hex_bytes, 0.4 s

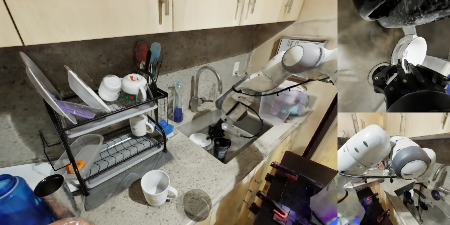R 263 728 857, -54 84 -3, -84 -54 -5, 19. Camera 790, -1 52 86, 100 2 0

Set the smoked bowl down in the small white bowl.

8319184BB8438197D9C86
